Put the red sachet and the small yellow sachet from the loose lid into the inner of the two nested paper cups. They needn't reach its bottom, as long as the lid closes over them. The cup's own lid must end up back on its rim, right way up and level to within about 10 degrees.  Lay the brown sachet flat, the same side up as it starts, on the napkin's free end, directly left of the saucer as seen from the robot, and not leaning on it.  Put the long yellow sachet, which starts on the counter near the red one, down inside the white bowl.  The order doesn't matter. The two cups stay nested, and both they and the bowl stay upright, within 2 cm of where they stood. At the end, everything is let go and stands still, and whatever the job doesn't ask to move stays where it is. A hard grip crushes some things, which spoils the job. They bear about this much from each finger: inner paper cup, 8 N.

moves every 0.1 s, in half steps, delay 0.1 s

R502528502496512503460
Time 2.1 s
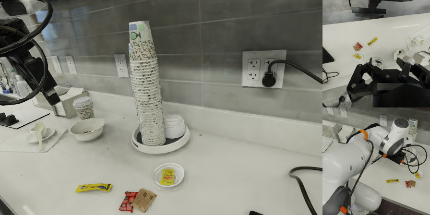C524 R433535353503596529426483565088e341454257

R507556505495524503460
R509580506491536506460
R514596507489542506464
R516600507489544506474
R516600507489546506483
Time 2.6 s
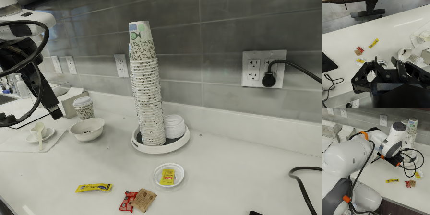C524 R433547354505597524439484577048e344451263

R516598507489546506492
R516598507489546506500
R516598509491546506500
R514598509491546508500
R514598509491546508500
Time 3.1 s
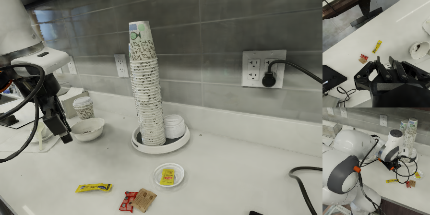C524 R435564355506599515462488592040e353444277

R514598509489546508500
R516600509489546508500
R516600511489546508500
R516570511493532505500
R517564513493530505500
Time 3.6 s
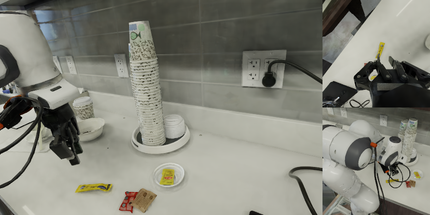C524 R436579355505600508485492599040e364441290

R519558513493528504500
R518554511493528504500
R516542507494520501500
R516538507496518501500
R513532505496516499500
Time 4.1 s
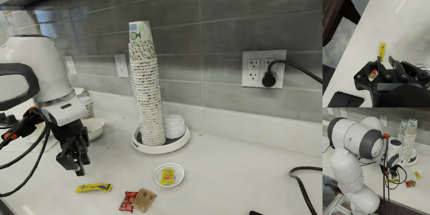C524 R437590356502600504502496600040e376442300

R513530505496514499500
R511526504496512499500
R511524504496512501500
R511522504498512500500
R511522504498510500500
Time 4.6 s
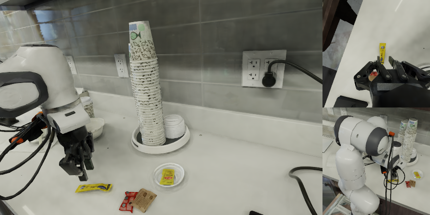C524 R437594357501600502509498600040e381443304

R511522504498510498500
R509516504498506498500
R509510504
R509504502
R509502502
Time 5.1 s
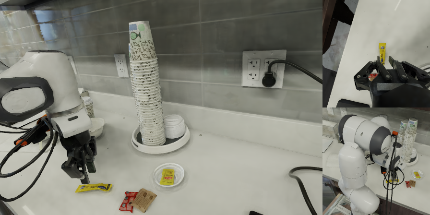C524 R438597357500600501512499599040e384443306

R506500501
R506500501
R504500501
hold
hold
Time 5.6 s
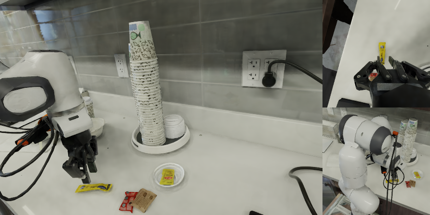C524 R439597357501600501513499599040e385444306

hold
hold
R500516500
R500528498
R500538498
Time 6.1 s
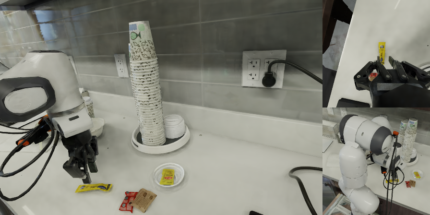C524 R439598358502600501513499599040e386444307

R499532496
R499530496
R504524497
R504522497
R505520497
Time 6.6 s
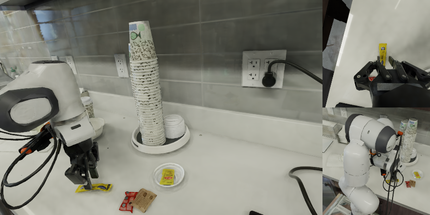C524 R438603358501600501513499599040e391446310

R505520495
R507522495
R507516495
R505512495
R505506495
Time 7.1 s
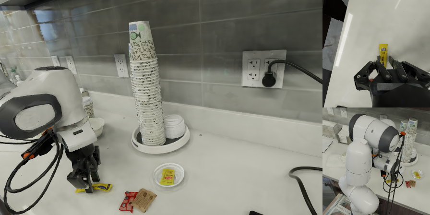C524 R438607358501600501513499599040e394447312

R503502495
R503500495
R503498495
R504498497
hold
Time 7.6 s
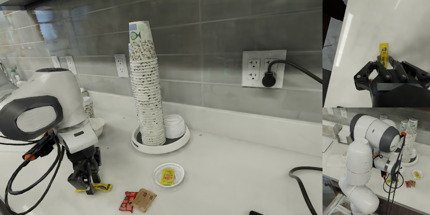C524 R439607357501600501513499599040e395448312

hold
hold
hold
R500500498500500500460
R500500498500500500460
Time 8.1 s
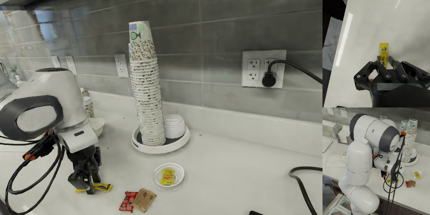C524 R439607357501600501513499599037e395448312

R500500498500500500463
R500500498500500500473
R498500498500500500477
R498500498500500500477
R498500498500500500477
R498500498
R498500498
R498500498
R498500498
R498500498
R498500498
R498500498
R498500500
R498474500500496500490
R498448502500492500490
R494432511500486500490
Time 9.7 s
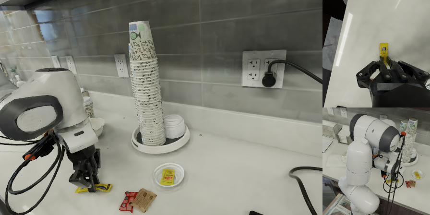C524 R439606358502600501512499599022e393447311

R487420517498484502490
R479424529498470502490
R475432536498460502490
R467444551498452502490
R466452562497448505490
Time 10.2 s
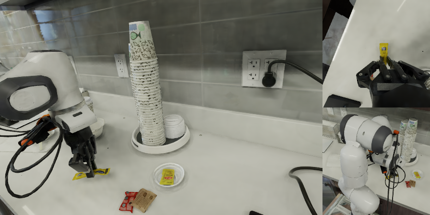C524 R438595363504600502494499600022e385444308

R464462573497446505490
R465468580497448507490
R466472582497446507490
R466476582497446507490
R466480584497446507490
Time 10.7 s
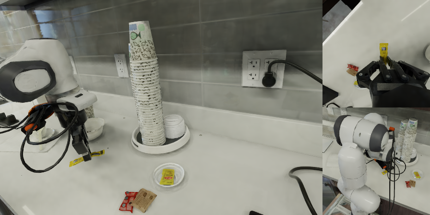C524 R432590375504600502465500594022e381443308

R466486586497446507490
R467488588496444509490
R467490588496444509490
R469492588495444507490
R469492590495444507490
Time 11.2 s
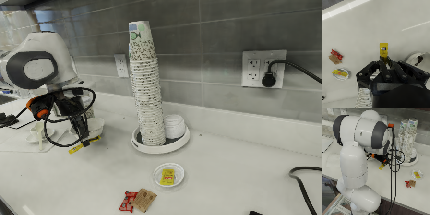C524 R426587390503600503434500575022e382444312

R469492588495442507490
R471492587495442505490
R471490587495442505490
R471490587495442505490
R471490589495442505490
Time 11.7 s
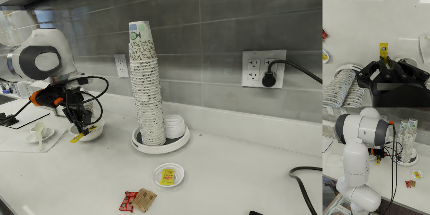C524 R420584405502600504412500548022e384446317

R471492589495442505490
R471492589495442505490
R471492589495442503490
R471494591495444503490
R469494592495444505490
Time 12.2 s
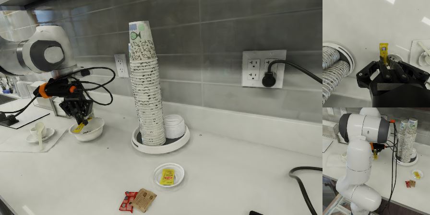C524 R415582419502600504401501516022e387449324

R471500589493444505490
R472506585493442505490
R476516576495446505490
R481526567495448505490
R486534554495464505490
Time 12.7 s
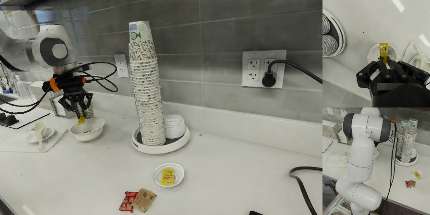C524 R410582432501600503401502483022e391454331

R488540543495476505490
R492550532495488505490
R496554523497492505490
R500550518497494505490
R504546518
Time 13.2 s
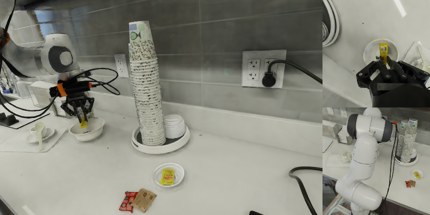C524 R408589435500600501403500475022e394459336

R504540520
R504534522
R504528522
R504526520
R504524520
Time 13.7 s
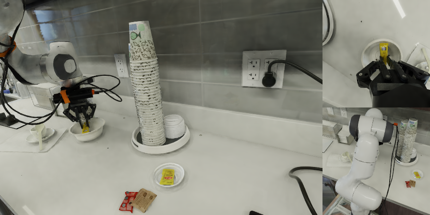C524 R408596435499600500404499474022e397462340

R504524520
R504522520
R502516520
R502510518
R504508518
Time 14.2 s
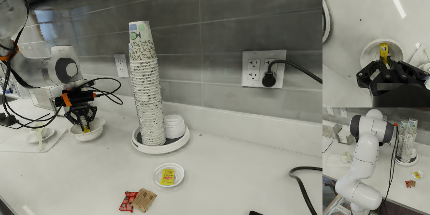C524 R408599435499600500404499473022e397463341

R504506518
R504506518
R503506516
R502504512
R501504506
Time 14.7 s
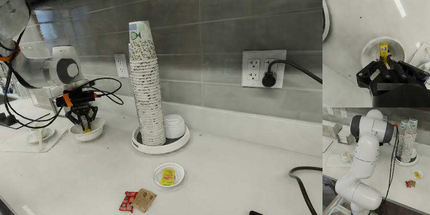C524 R408599437499600501404499473022e398464342

hold
hold
hold
hold
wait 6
R500496498500500498540
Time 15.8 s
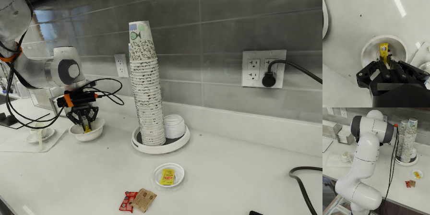C524 R409600438498600501404499473022e398465343

R500496498500500498540
R500492498500500500540
R500486498500502500540
R502462498500502500540
R502438498500502500539
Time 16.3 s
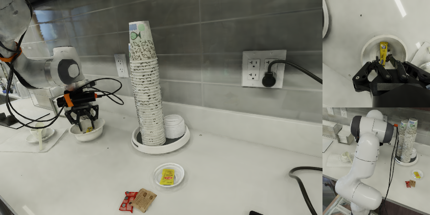C524 R409599438499600501404499473058e397464342

R499418494500502500530
R494406489496502503521
R488402482495502505513
R486404480493502505500
R487406484493500507500
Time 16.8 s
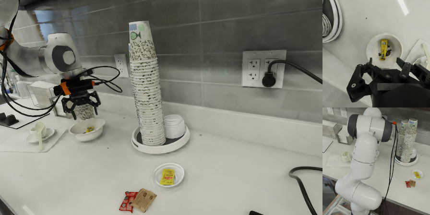C524 R410585440502600503403503474088e394459337

R485410489493500507500
R482420500496502509500
R479430508496504509500
R474446524496512509500
R469458537494522509500
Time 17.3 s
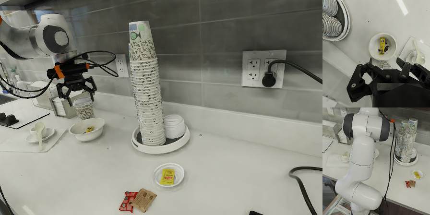C524 R409570442503600504403504476088e390455334

R464472552494530509500
R456486566494534509500
R466500552494524509500
R472510553494522509500
R481514549494522509500
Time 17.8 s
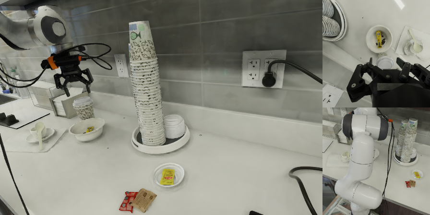C524 R404565452502600504400502491088e389458337

R485512548493522507500
R487510535493516505500
R488510531493514505500
R489510527493512505500
R493508524493512504500
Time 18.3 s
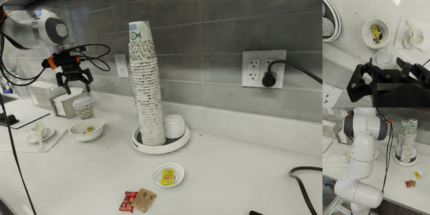C524 R401566459501600504400501501088e390462343

R492508522493512504500
R494510520493512504500
R493510518493510504500
R495510517493510504500
R496510513492508502500
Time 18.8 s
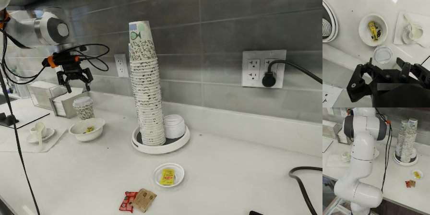C524 R400565463500600504400500506088e390464346

R497510507492506502500
R500510502492504502500
R502510498492504502500
R501510496492502502500
R501510496493502504500
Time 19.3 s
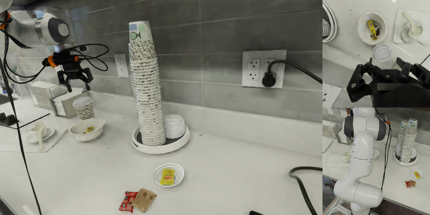C524 R400565464500600503400500508088e390466347

R502510498
R500508500
R498504500
hold
R496498499
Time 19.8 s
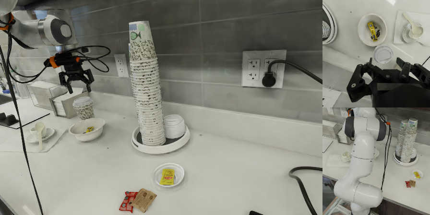C524 R400567464499600501400499509088e390467348

R496496499
R496496499
R496498499
R495498497
R497498496
R497498496
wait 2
R499512496
R497524496
R497532496
R498532498
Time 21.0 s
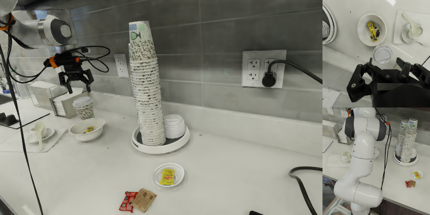C524 R399568463499600500400499509088e390467349

R500532502
R501530504
R501530506
R502530508506500499500
R504530509505500497500
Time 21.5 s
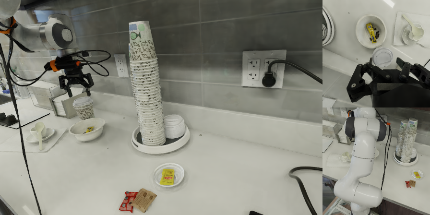C524 R399572462498600498400498509088e391468350

R504530509507500496500
R506524511507502496500
R506518511507500496500
R508514509505500497500
R510512508505500497500
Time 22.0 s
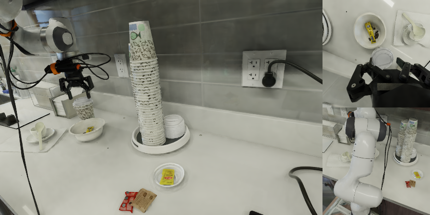C524 R398574462498600499400498509088e391469350

R510512508505500497500
R510512508505500497500
R507510507505500497500
R505508505
R503504504
